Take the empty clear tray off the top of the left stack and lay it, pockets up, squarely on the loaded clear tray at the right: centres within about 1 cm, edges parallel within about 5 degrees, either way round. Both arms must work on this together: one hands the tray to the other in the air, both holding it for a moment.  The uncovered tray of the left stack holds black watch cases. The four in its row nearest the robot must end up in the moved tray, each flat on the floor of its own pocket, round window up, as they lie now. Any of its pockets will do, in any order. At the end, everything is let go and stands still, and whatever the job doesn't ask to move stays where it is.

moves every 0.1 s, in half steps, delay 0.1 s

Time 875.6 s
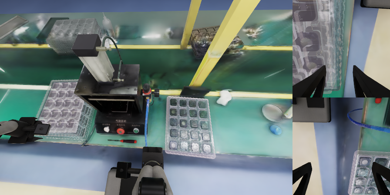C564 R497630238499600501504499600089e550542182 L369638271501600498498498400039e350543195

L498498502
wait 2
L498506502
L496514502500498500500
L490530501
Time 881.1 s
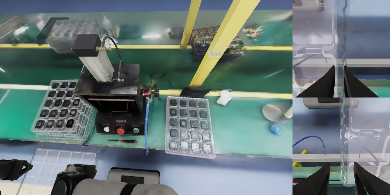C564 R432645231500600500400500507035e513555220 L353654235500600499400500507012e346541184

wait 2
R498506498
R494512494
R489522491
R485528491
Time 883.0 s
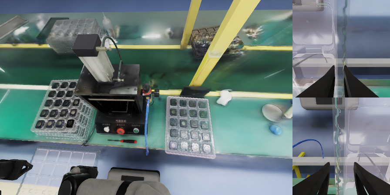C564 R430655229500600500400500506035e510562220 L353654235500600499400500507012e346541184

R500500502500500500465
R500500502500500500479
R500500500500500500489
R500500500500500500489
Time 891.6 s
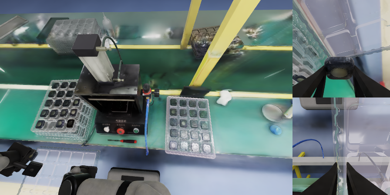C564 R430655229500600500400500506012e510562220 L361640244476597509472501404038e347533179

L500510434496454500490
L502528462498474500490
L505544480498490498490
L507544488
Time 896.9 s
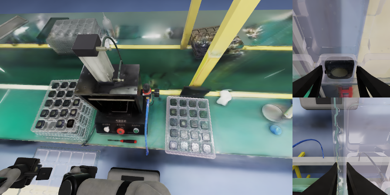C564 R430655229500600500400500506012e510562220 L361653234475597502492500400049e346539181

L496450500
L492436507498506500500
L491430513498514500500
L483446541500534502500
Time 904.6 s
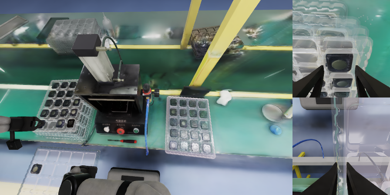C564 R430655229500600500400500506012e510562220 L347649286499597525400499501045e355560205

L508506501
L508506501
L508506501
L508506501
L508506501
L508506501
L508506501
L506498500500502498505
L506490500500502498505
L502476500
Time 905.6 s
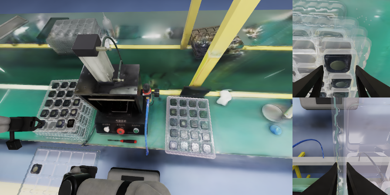C564 R430655229500600500400500506012e510562220 L347649286500597525400500501047e355559205

L500466500
L508470495
L520482493
L517504491
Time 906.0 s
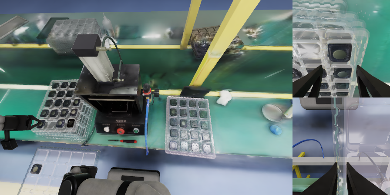C564 R430655229500600500400500506012e510562220 L348644286501597526400500501049e354557204

L508516493
L502514496
L502510498
L502508498
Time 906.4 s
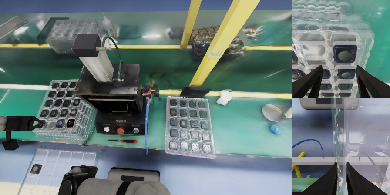C564 R430655229500600500400500506012e510562220 L349644286501597526400500501049e353556204

L502506498
L502506498
L502506498
L502506498
L502504500
hold
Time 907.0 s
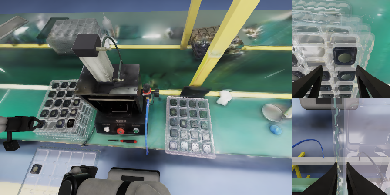C564 R430655229500600500400500506012e510562220 L349645285500597525400500501049e353557204

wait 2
L496512504
L492524507500498500500
L498524502
L506516504
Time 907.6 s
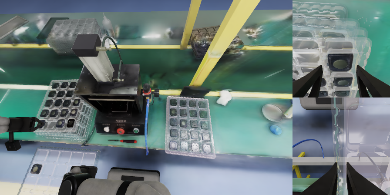C564 R430655229500600500400500506012e510562220 L348650285499597524400498500049e354558205

L506510506
L504512502
L504508502
L504504500
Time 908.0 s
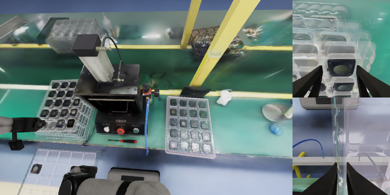C564 R430655229500600500400500506012e510562220 L348651286499597525400499500049e355560205

L504504498
L504502498
L504502498
L504502498
L504502498
L504502498
hold
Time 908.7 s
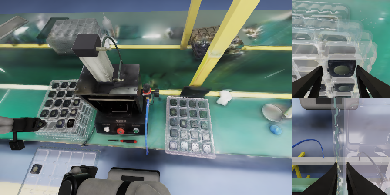C564 R430655229500600500400500506012e510562220 L348651286499597525400499500049e355560205

hold
L502500500500500498494
L502500500500500500494
L498502502500500500495
L494502504
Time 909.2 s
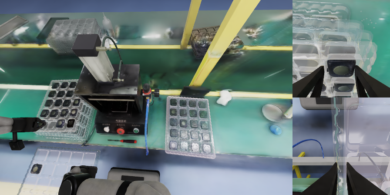C564 R430655229500600500400500506012e510562220 L348651286500597526400500500044e355560205

L498504502
L500504502
L500504500
L500504500
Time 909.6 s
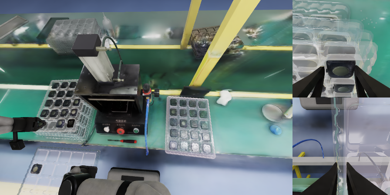C564 R430655229500600500400500506012e510562220 L348652286500597526400500501043e355561206

hold
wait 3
L498502500500500500482
L498502500500500500482
L502500500500500500488
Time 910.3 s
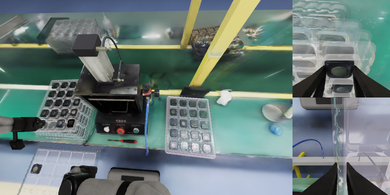C564 R430655229500600500400500506012e510562220 L347652286500597526400500500038e355561206

L502500500500500500488
L500500502500500500488
L496492500
L494484500
L492464501
L494446500
L495436488502490502490
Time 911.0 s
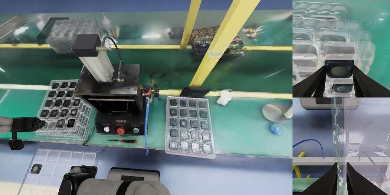C564 R430655229500600500400500506012e510562220 L348649285502597524400502501038e354558204

L494436476502478504490
L490460439500458506490
L488476413502440506490
L491486388498430506490
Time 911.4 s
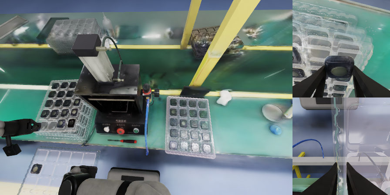C564 R430655229500600500400500506012e510562220 L353643275497597525403503475038e349547195

L488484385498426506490
L493478390502424506490
L497478392502424506490
L499482388500426504490
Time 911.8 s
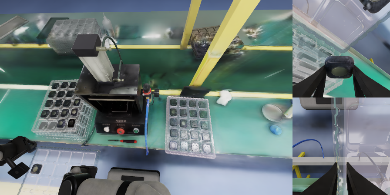C564 R430655229500600500400500506012e510562220 L355643254485597519425501434038e347535181

L503484388500426504490
L505484387498426504490
L507486389498426504490
L504494412500440504490
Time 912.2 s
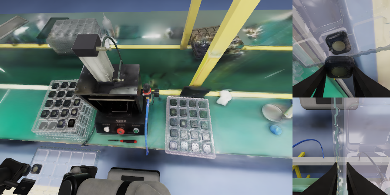C564 R430655229500600500400500506012e510562220 L359642228476597506474499404038e348528172

L504502432500454502490
L500520466502474502490
L497536484500490500490
L498536496
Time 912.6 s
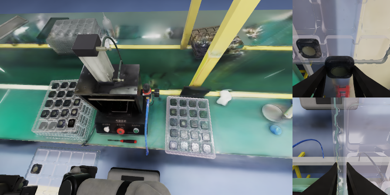C564 R430655229500600500400500506012e510562220 L360646219475597501494499400038e348528171

L498526500
L494510502
L492502503
L492496503
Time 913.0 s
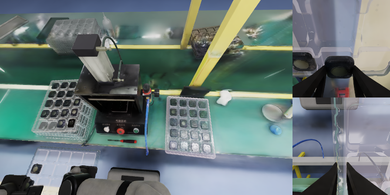C564 R430655229500600500400500506012e510562220 L360650219475597500494498400038e347532173

L492496503
L494496502
L492496503
L494496502
L494496502
hold
L498496502
L498492502
L496494504
L494500504
L498502504
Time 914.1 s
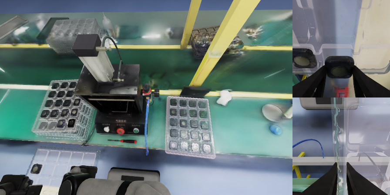C564 R430655229500600500400500506012e510562220 L359649219475597500495499400038e347531173

hold
L506500502
L506502500
L506502500
L504500502
L504500502
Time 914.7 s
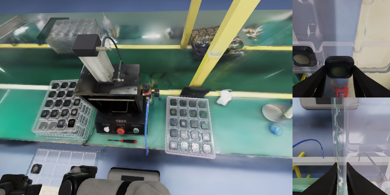C564 R430655229500600500400500506012e510562220 L358649219474597501495499400038e347531173

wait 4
L500504500
L502508502
L502510502
L498512500
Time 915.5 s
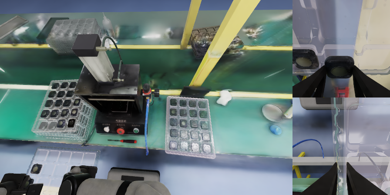C564 R430655229500600500400500506012e510562220 L360650220475597500494499400038e347532174

L496510500
L496508502
L496510502
L494512502
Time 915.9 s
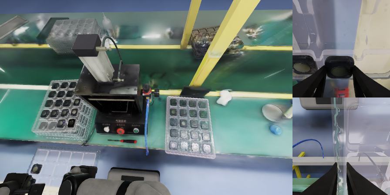C564 R430655229500600500400500506012e510562220 L360652220475597499494498400038e347534175

L494512502
L496508504
L496504504
L494500504
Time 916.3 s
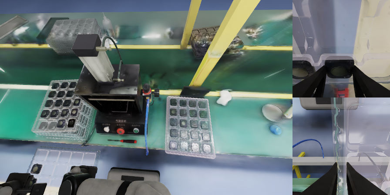C564 R430655229500600500400500506012e510562220 L360654219476597499494498400038e346535176

L494500502
L494500502
L496500500
hold
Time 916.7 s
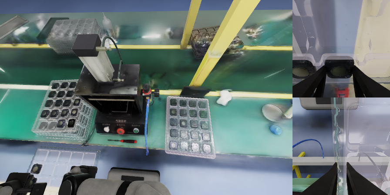C564 R430655229500600500400500506012e510562220 L360654220475597500494499400038e346535176

hold
hold
hold
L498500500500500500514
L500500500500500500510
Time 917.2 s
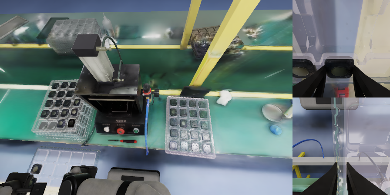C564 R430655229500600500400500506012e510562220 L359654220475597500495499400038e346535176

L500500500500500500507
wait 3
L500490500
L500482500
L500464498
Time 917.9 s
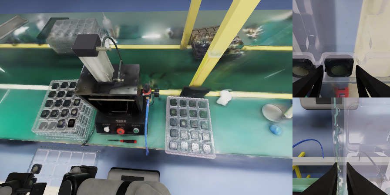C564 R430655229500600500400500506012e510562220 L359653220475597501495499400047e347533175

L500450500
L503436510500508500500
L503432518498516502500
L509452551500536502500
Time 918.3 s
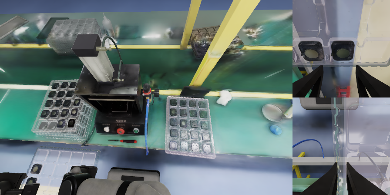C564 R430655229500600500400500506012e510562220 L360642222475597502490499401047e348528171

L515476579500552500500
L521490601500564500500
L525496609498572502500
L527500610498574502500
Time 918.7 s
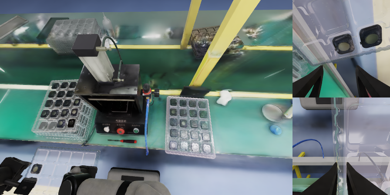C564 R430655229500600500400500506012e510562220 L363639241479597513449500414047e348529174

L527500610498574502500
L527502608500572500500
L531502610500574500500e515542575
L535506608498574500500e522546585
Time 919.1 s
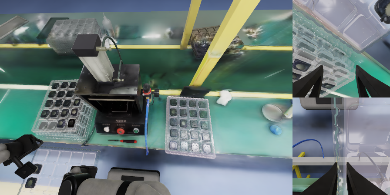C564 R430655229500600500400500506012e510562220 L367639263487597522414500450047e348537187

L542498616500576500500
L541494608504566498500
L531506582500554498500
L521532541498532500500
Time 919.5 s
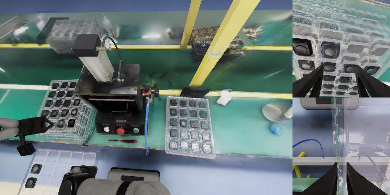C564 R430655229500600500400500506012e510562220 L372638284498596527400500494047e353546201

L515552515496516500500
L510544501498506500500
L502534498
L500512502
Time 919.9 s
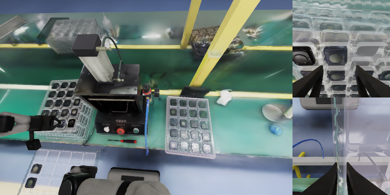C564 R430655229500600500400500506012e510562220 L374646285500597525400500500047e356553206

L502502504
hold
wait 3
L502502504
L504506504500496500500
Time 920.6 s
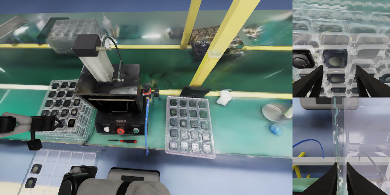C564 R430655229500600500400500506012e510562220 L374646285500597525400500500047e356553206

L508508501
L506510500500492502500
L504510500500494502500
L504512498
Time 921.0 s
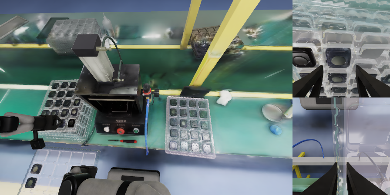C564 R430655229500600500400500506012e510562220 L375647287499596526400500497047e356554206

L502514496
L500512496
L496512498
L496512498
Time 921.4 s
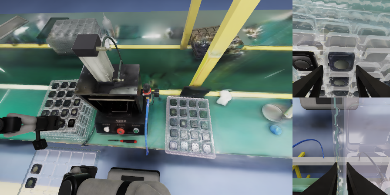C564 R430655229500600500400500506012e510562220 L376649286500597526400500497047e356555207

L498512496
L500510500
L498512502
L500514502
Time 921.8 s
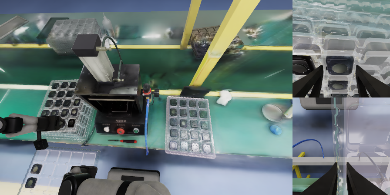C564 R430655229500600500400500506012e510562220 L375651286499597526400500497047e357556207

L500510502
L500504500
hold
hold
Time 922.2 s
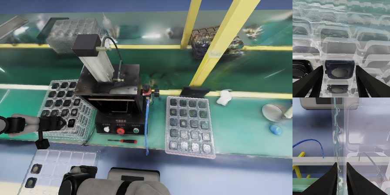C564 R430655229500600500400500506012e510562220 L376652287499597525400500497047e357557208

hold
L500500500500500500478
L500500500500500500478
L500500500500500500488
L500500500500500500488
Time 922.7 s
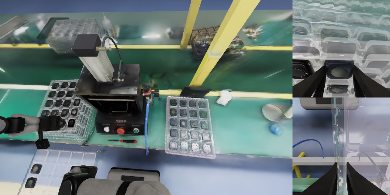C564 R430655229500600500400500506012e510562220 L376652287499597525400500497038e357557208

L500500500500500500488
L498492500
L496484500
L498466500
L496450500
L493444488500490502490
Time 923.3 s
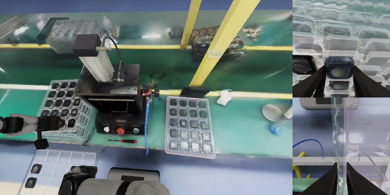C564 R430655229500600500400500506012e510562220 L376649287500597526400501497038e356555207

L492450474498478502490
L490472445498458504490
L485488425498442504490
L486498407496434504490
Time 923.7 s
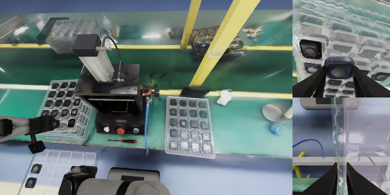C564 R430655229500600500400500506012e510562220 L377641280496597526403502476038e353547200

L482498407496430504490
L486494407498428502490
L488494407498430502490
L490498402496430502490
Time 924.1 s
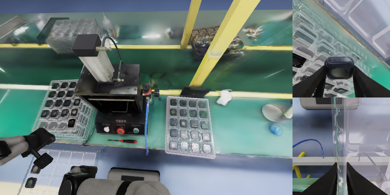C564 R430655229500600500400500506012e510562220 L376641263484597520427502432038e349540189

L494496404496430502490
L496498406496430502490
L496500404496430500490
L497508418496444500490
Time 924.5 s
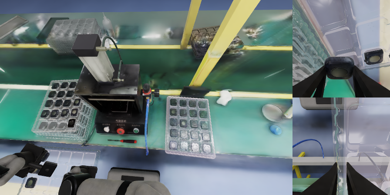C564 R430655229500600500400500506012e510562220 L375640243475596508475501403038e348537184

L500518432496456498490
L502532462498476498490
L505544482498492498490
L505542492
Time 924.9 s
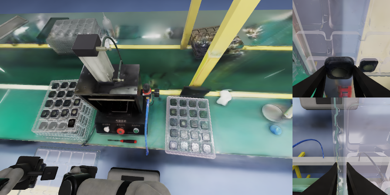C564 R430655229500600500400500506012e510562220 L374645235474597502495501400038e347539184

L505534492e507514520
L504516496e507502514
hold
L507494510
